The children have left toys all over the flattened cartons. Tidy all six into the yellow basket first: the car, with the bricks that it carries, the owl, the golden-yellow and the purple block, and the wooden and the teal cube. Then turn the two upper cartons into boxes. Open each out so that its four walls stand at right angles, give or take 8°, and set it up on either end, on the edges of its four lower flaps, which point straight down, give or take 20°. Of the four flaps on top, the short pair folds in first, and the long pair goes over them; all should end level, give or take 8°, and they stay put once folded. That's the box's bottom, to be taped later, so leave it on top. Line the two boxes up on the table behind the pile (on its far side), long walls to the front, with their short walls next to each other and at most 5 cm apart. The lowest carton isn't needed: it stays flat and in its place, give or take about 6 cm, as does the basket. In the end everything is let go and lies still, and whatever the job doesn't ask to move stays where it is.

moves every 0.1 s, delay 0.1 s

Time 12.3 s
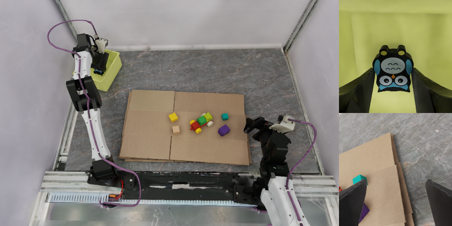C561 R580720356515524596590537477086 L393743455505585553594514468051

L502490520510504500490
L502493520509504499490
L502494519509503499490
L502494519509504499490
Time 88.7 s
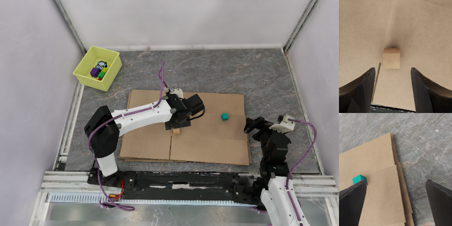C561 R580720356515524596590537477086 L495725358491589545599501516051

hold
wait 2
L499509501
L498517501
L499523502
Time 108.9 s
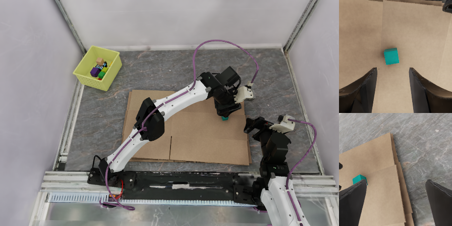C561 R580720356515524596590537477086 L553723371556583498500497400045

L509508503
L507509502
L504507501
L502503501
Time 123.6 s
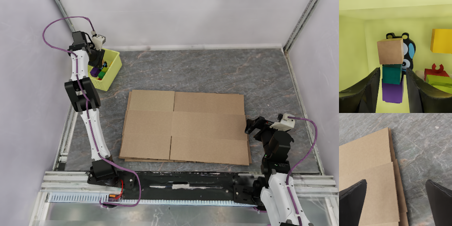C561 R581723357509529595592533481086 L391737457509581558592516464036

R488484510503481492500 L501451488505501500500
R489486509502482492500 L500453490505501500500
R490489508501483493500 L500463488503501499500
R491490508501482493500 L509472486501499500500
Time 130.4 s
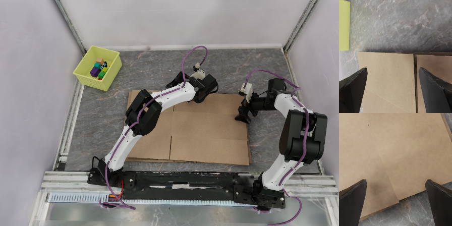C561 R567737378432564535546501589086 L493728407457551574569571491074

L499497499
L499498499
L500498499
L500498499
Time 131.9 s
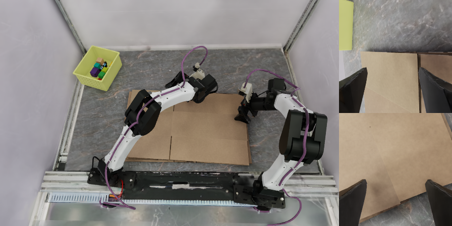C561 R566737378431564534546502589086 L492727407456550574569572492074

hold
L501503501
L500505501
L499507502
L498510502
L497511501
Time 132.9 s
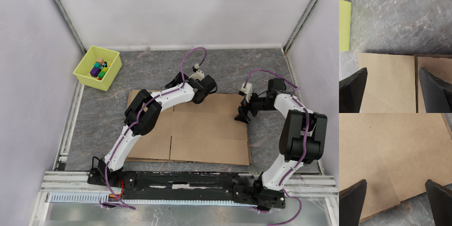C561 R566737378431564534546502589086 L492729408457550575570571493074

L498517499
L498517500
L498518500
L498519499
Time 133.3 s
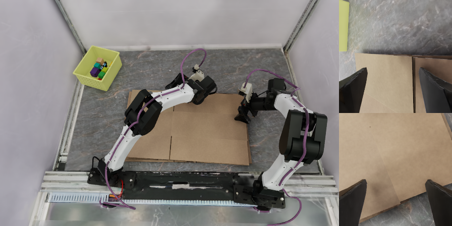C561 R566737378431564534546502589086 L492731408457550575570571493074

L498520499
L498519499497500502500
L498518499497500502500
L498518499497500502500
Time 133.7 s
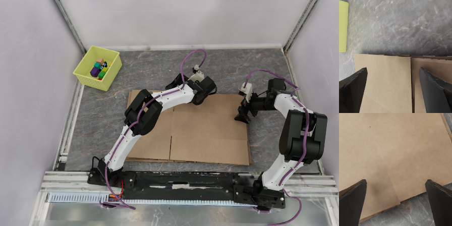C561 R566737378431564534546502589086 L492732408457550576570571493074

L498518499497500502500
L498518499497500502500
L497518499497500502500
L497517498497500502500
L497517498497500502500
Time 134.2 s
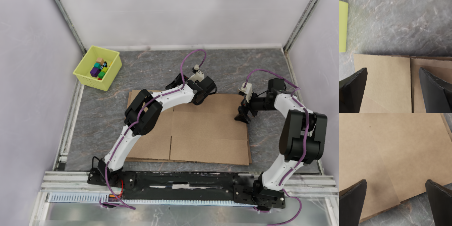C561 R566737378431564534546502589086 L492732408457549576570571493074

L500500500500500500500
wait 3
L495503499498500501500
L490506498496500502500
L484506498496500502500
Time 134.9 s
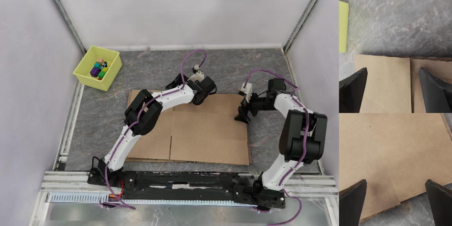C561 R566737378431564534546502589086 L492732408457549576570571494074

L479506498496499502500
L475506499496499502500
L473506499495499503500
R501506499 L479501500497500501500
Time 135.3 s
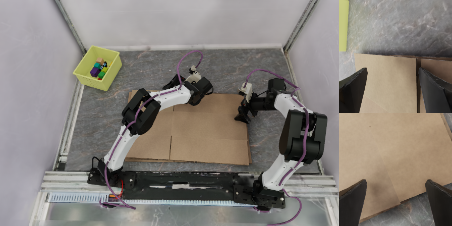C561 R566737378431564534546502589086 L488733409456549575570571494074

R502512499 L483500499497501500500
R503518497 L487499499497501501500
R504524496 L489499499496501501500
R504528494 L493484497497501500500
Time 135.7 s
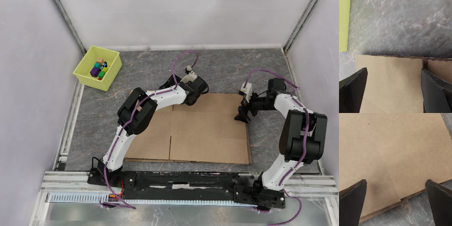C561 R566737378431563535546501589086 L484733409456549575570571494074

R505531494 L497470495499500498500
R505529495 L498463494
R505525495 L501453492502500498500
R504521494 L506444491504500497500
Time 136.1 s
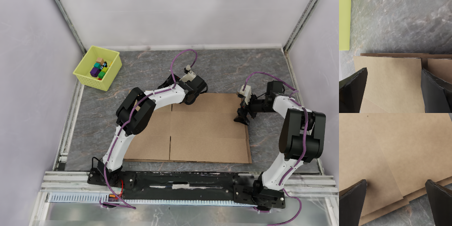C561 R566740378431563535546500589086 L483732408456551574569572492074

R503518494 L510438485505500497500
R503518493 L512434479506500498500
R503518493497500501500 L521453477504496500500
R503518493497500501500 L528473476503493503500
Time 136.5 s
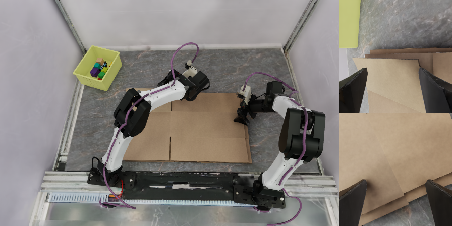C561 R566741378431563536546499589086 L485721405457551574570571492074

R503516493497500501500 L528490480501491505500
R502513493 L508520488493494513500
R502512493497500499500 L487535496485496520500
R502511494497500498500 L478524502487498518500
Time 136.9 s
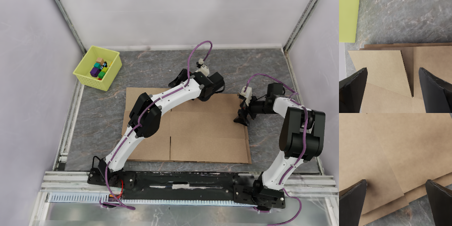C561 R567742378429561536546500589086 L495719402453551572570572495074

R502511494496500497500 L472507513488503515500
R502511494496500497500 L466497517487509514500
R502511494496500497500 L475492512490509511500
R503511494496500497500 L485480507490512509500
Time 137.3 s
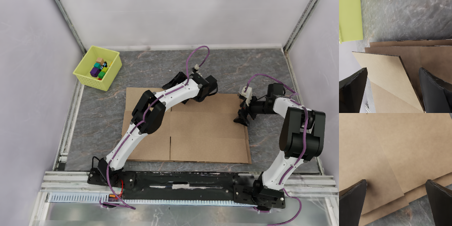C561 R567742378429560536546500589086 L485729405444551565555582483074

R503511494496500497500 L497468502491514507500
R503511494496500497500 L504463486487517510500
R503511494496500497500 L508461476485519513500
R503511494496500497500 L507462468483520516500
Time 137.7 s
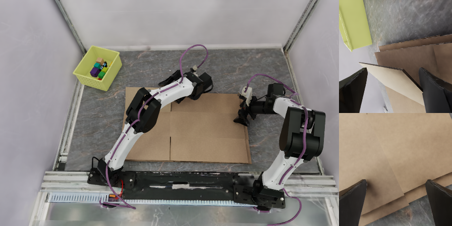C561 R566742378429560536546500589086 L483726406446554565546583469074

R503511494496500497500 L504466463481520517500
R503511494496500496500 L502471459479520517500
R503511494496500496500 L500475458477520516500
R503511494496500496500 L499481456476519514500
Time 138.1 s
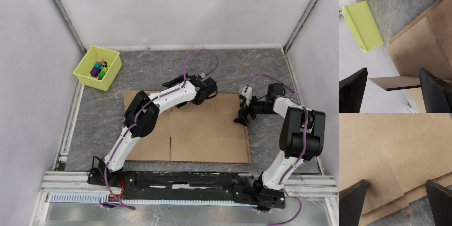C561 R566742378429560536546501589086 L486720397452557566528582450074

R504511494496500496500 L498486454475519513500
R504494494496500496500 L508474454478519509500
R505476495496500496500 L518461455481519504500
R506462497497501496500 L518456457485516501505
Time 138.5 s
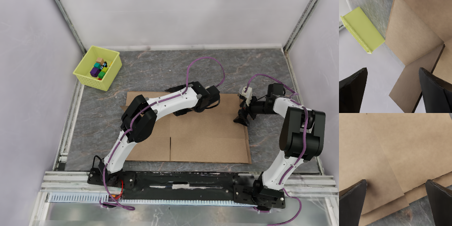C561 R566742378428560536546501589086 L488719387456565562513573433074

R506448499498501497500 L513454459489512498505
R505447501 L504461465492508498500
R507448500504503499494 L489478470492505502500
R510453498505505501494 L478493474492502504500
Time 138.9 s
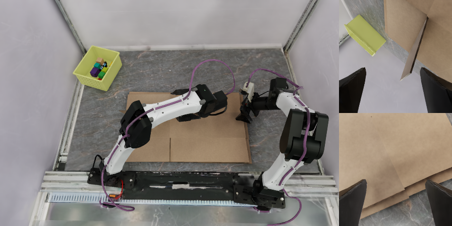C561 R567734377430563533545503589085 L494710376464572559502564423078

R513454495506507503491 L470505474492500507500
R513453496506508504495 L468511472491500508500
R517452494509511508484 L480505480494500504500
R519451491512514512487 L491498486
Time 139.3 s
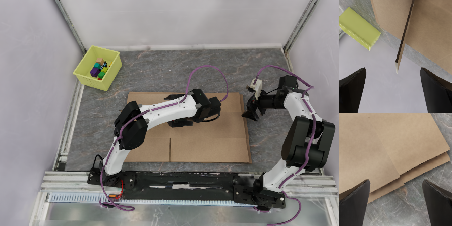C561 R573726376432562540551500586074 L485714370457573553496557418078

R523453487514516515478 L500492492500500497500
R524454487515517515486 L501490493500500497500
R523454491517516515478 L500490493
R523455492518516515487 L500490493
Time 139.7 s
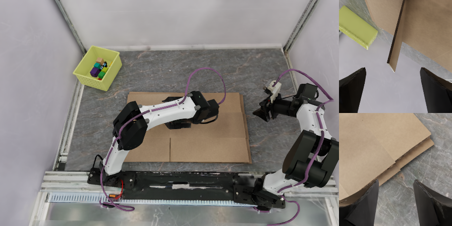C561 R581719371435553555564498577051 L484715369457574552496556417078

R523455492519516515479 L500491494
R524454492519516515487 L499493495
R523453494519514514479 L498496497
R520455496518512512487 L498499499
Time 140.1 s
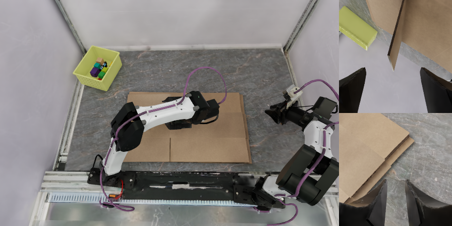C561 R592711367445535576581498559024 L484713367459575552498557418078

R516459497516509510491
R508466499512504507500
R506468499511503505487
R505470499510502504487
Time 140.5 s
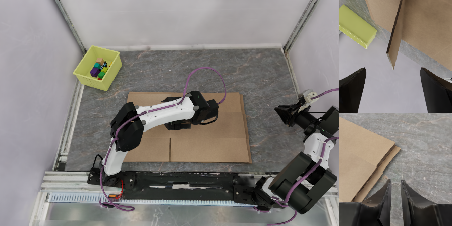C561 R598705365453521586587500548010 L483712367458575552497556417078

R506474496509503504494
R506474496508503503500
R505474497508503502500
R504475497507502502500
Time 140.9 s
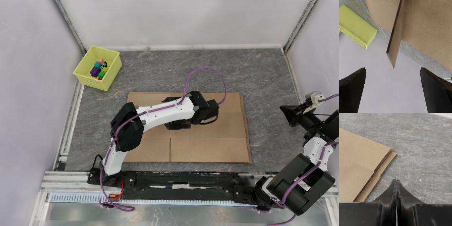C561 R600703365456514589590502544000 L483712367458575552497556417078

R504476497507502502500
R503478497506502501500
R501481498505501500500
R498482499505500499500
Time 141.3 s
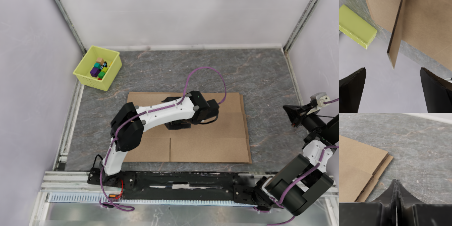C561 R602701364459510591591503541000 L484712367458575552497556417078

R498483499504499499500
R498485499503499499500
R498485499503499499500
R499486499503499499500
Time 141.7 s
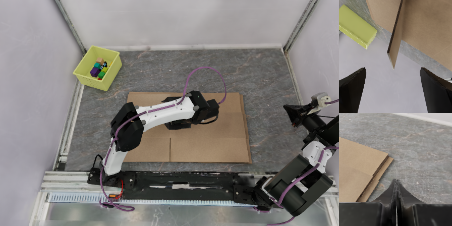C561 R602699364459509591591503541000 L484712367458575552497556417078

R500489500
R501493501
R501496501
R501497501
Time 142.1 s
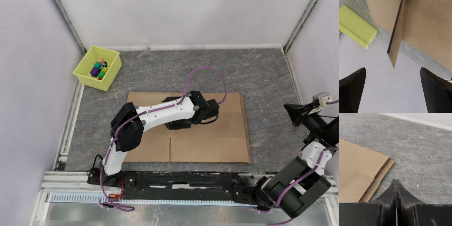C561 R602697363458507591591502542000 L484712367458575552497556417078

R501497501
R502497501
R501498501
hold
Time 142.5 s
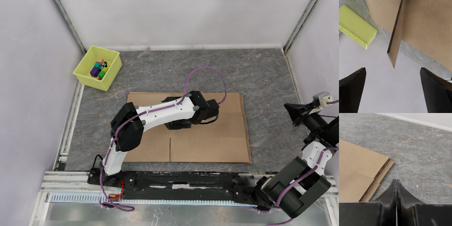C561 R602696363458507591591501542000 L484712367458575552497556417078

hold
hold
L493504507492499503506
L485507514485497505506
L478517517480497507505
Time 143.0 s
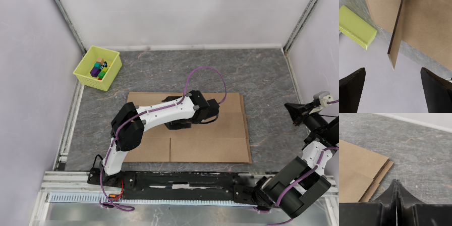C561 R602696364458507591591501542000 L484713368458576550498555416081

L472525513478497509500
L476530506480500509500
L482529501484502508500
L486526498488503507500
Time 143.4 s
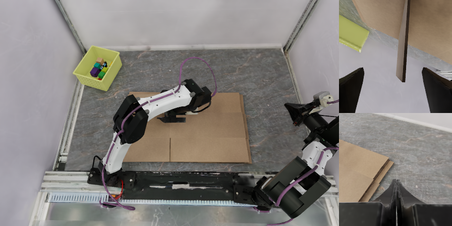C561 R602696364458507591591501542000 L477719375451580536500541409084

L486521500493503504500
L486516503496502503500
L486512505499502501500
L488507505
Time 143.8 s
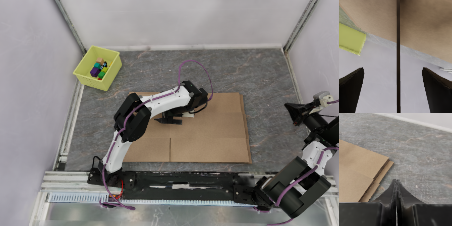C561 R602696364458507591591501542000 L474724376448580531497535406084

L493505500501501500460
L498500497501501499460
L501499493501501498460
L501499491500500498460
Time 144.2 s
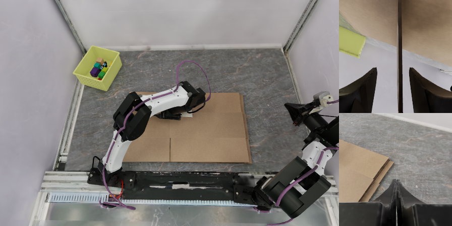C561 R602696364458507591591501542000 L473727377448580531497535406045

L501499490500500499460
L500498491500500499475
L499498492
L498498492
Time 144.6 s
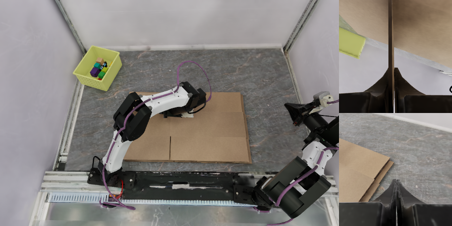C561 R602696364458507591591501542000 L473727376449580531497535406002

L498498492
L498498492
L498497493
L498497494
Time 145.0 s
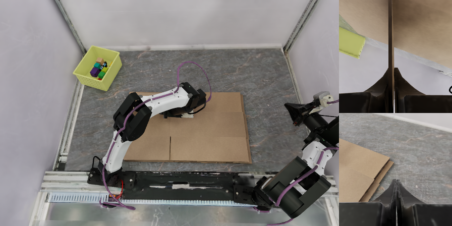C561 R602696364458507591591501542000 L473727376449580532497535407002

L498497496
L499497497
L500497498
L500498499
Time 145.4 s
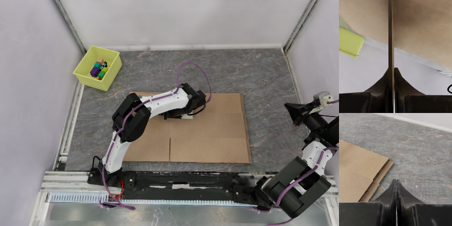C561 R602696364458507591591501542000 L473727375449580532497535406002

hold
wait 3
L499485499499500493498
L499472497499500485498
L506460498502500479498
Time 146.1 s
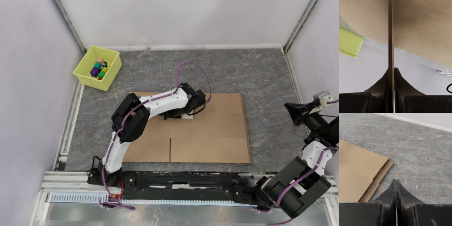C561 R602696364459507591591501542000 L473726374452582531499534406002

L511454501504500476498
L511468505504500482498
L519478504504499482498
L526483502505497480498
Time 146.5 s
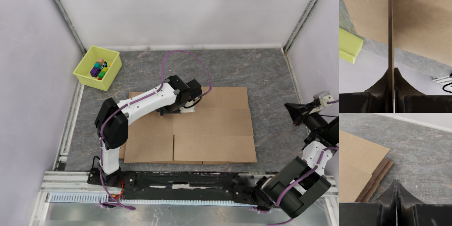C561 R602696364459507591591501542000 L475712371469589533505536407002

L531481501506498476498
L536475501507498473498
L536477502507498471498
L535482503506497472498
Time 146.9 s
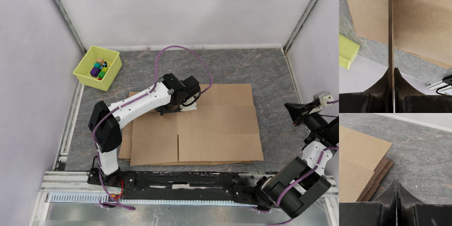C561 R602696364459507591591501542000 L478708368482593533511535407002

L531485508506495471498
L526487513506494471498
L519488514506496471498
L514487516506498472498
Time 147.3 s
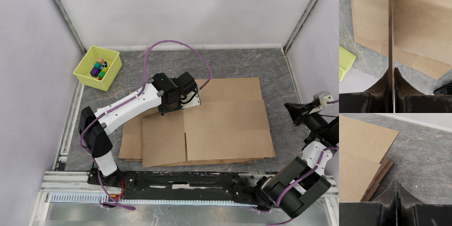C561 R602696364459507591591501542000 L482703366501594535520534408002

L506487517505499471498
L502486518505500470498
L498486520505501469498
L497485520506502469498
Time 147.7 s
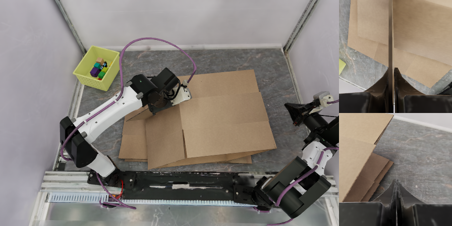C561 R602696364459507591591501542000 L476700365519592535531528409002

L498485521507503469498
L499486521507504469498
L499487522507505468498
L499487523507506468498
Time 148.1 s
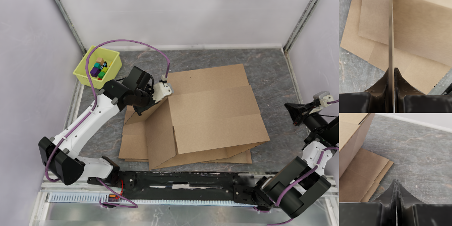C561 R602696364459507591591501542000 L467699365537586535540519410002

R486503502500499500500 L500487523508507469498
R471505505500498500500 L502486522509508470498
R467505505500497499500 L506486520509508475498
R461500506502496499500 L504487519509508475498
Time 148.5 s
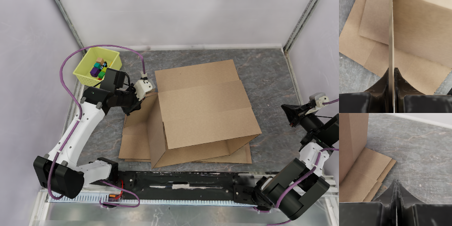C561 R600698364458508591591502541000 L460699366553577536546510412002

R463498506503496499500 L501488519509509474498
R469499504502497500500 L501489518509508477498
R467499504502497500500 L498492518509507477498
R466498505503497500500 L496493518509507478498
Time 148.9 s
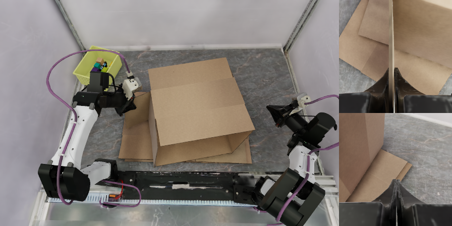C561 R585701364452508587588502548000 L455700368566565537548501412002

R469498504503497500500 L496494516508506480498
R468498505503497500500 L501491515508506485498
R472496505503498500500 L508491514508507489498
R471497505503498500500 L510492513507507491498
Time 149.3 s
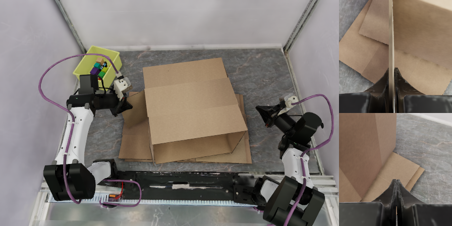C561 R574702365447508584585502553000 L452700369573557539548498413002

R480496504503499500500 L509493513506506491498
R485495504503500501500 L508494513505505492498
R487494504503500501500 L507495512505505492498
R485494503503499501500 L506495511504504493498
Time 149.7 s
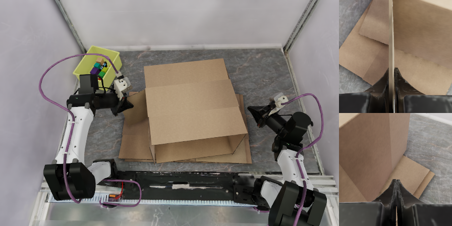C561 R567704365445509583583501555000 L453699370575554538546499411002

R486493502504499501500 L505495508504503494498
R488493502504499500500 L505493505504502496498
R489493502504499501500 L503495502503502498498
R489492502504498501500 L501497501
